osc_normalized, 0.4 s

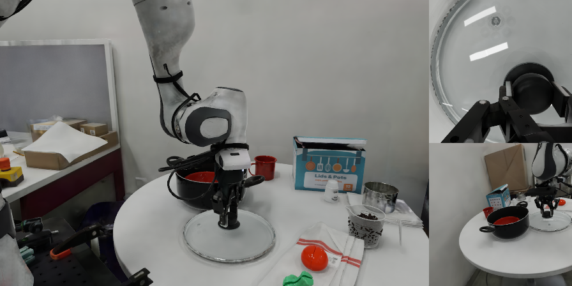R 511 -34 49, 0 0 -100, 98 19 0, 46. Camera 13 -484 440, 68 69 -26, 71 -70 0

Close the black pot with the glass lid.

[-0.135, -0.166, 0.258, 0.000, 0.000, 0.000, 0.87]
